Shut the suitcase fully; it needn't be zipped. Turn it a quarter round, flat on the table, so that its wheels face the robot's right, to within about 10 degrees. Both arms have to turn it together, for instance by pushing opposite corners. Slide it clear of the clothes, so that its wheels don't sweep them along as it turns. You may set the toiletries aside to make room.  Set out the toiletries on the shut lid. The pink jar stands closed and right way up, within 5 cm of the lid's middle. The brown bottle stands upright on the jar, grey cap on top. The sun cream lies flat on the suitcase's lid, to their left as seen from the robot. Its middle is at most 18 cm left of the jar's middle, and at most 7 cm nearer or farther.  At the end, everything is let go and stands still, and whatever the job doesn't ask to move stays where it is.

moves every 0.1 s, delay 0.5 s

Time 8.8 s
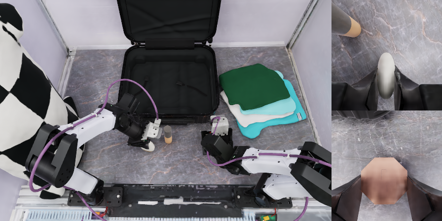C560 R544737349496561579600496508063 L480727341563575480476495403018

R502500501 L502499498
R501499501 L502500498
R501499502 L502500499
R501499502
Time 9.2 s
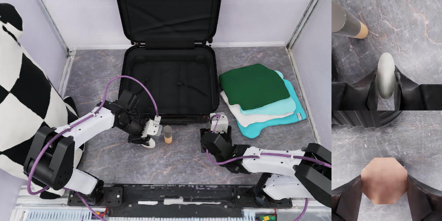C560 R542734350494559580600499508063 L481724343564575483476498403018

hold
hold
hold
hold
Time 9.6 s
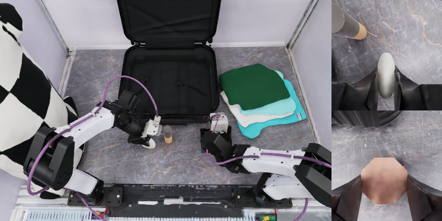C560 R542734350494559580600498508063 L481723343565574482476498403018

hold
R487499491500498501490 L496501499500495500490
R475498481500495501490 L493501497500489500490
R476499482500496500490 L492502497500489500490
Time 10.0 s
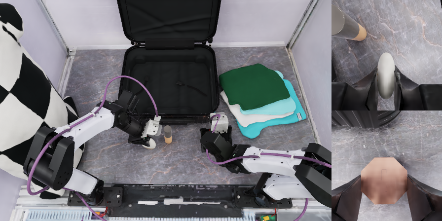C560 R543733350495559581600498508063 L482723342565573481475497403018

R475501477499495499490 L490503495499486501490
R480504476499497498490 L488505497498484501490
R476504470499496497490 L485507497498480502490
R470504467498494498490 L481508497498478503490
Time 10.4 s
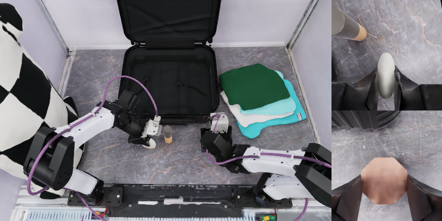C560 R541733350494558581600498508063 L482723342566573482476498403018

R472504468498495497490 L481507500499476503490
R477505472499497497490 L481508502499476504490
R486514479499498496490 L479509502499473504490
R494522485500500496490 L477509501499471504490
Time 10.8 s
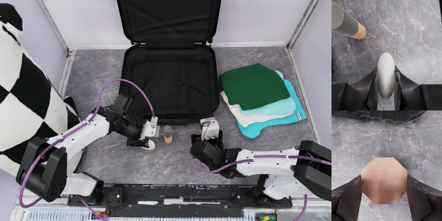C560 R531731343487557581599500516063 L480722340569571488484499401018

R503520493500501496490 L474509501499468504490
R504513496 L473509502499466504490
R503505498 L473510503498465504490
R504503499 L473511503498464504490
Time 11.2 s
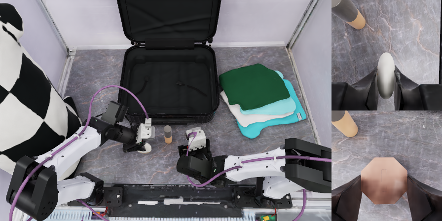C560 R518731333478557579597501526063 L476721338571571501503498400018

R506504498 L472511502497464504490
R507504498 L472511501497464504490
R507505498 L471512500497464504490
R507505498 L470514498496464504490
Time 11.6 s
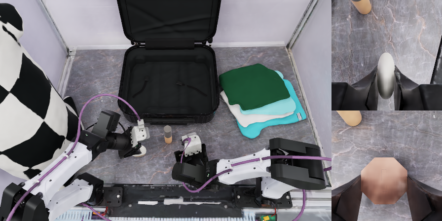C560 R517735332480558579597499525063 L470721335568571518527499404018

R507505499 L469517497495464504490
R505504499 L468516498495464504490
R503502500 L472523500496469504490
L476530503497474504490
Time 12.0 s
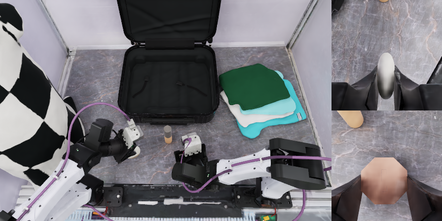C560 R517735332480558579597500525063 L466720335563569535549500413018

L481528505498481505490
L485519507499485504490
L490507509501489503490
L492504510502490502490
